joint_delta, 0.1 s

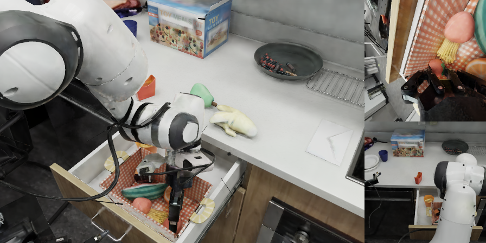R joints 3 37 1 -115 -24 121 66, 462 -42 73, -43 -36 -83, 56 61 -55, 37. Camera 222 -388 811, 46 59 -66, 79 -61 0

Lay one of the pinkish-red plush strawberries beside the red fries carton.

R502484507518509464492463
